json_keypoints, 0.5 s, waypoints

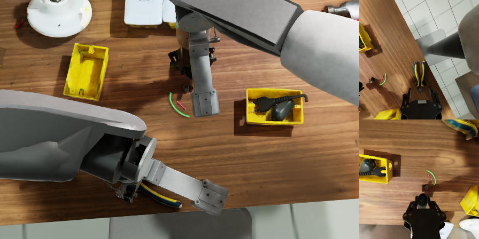R 459 -16 50, 0 0 -100, -13 99 0, 30. L 234 78 77, 0 0 -100, -93 36 0, 62. Camera 153 -4 850, 24 1 -97, 2 -100 -1
{"right": {"points": [458.9, -16.1, 170.1, 461.8, -40.8, 50.1, 455.4, 8.7, 50.1]}, "left": {"points": [233.8, 77.4, 197.3, 195.7, 92.6, 77.3, 272.6, 63.2, 77.3]}}

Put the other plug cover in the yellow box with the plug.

{"right": {"points": [459.5, -17.0, 212.2, 461.1, -27.0, 92.3, 458.5, -7.1, 92.2]}, "left": {"points": [232.7, 77.3, 209.1, 194.0, 92.9, 89.2, 271.1, 63.1, 88.9]}}
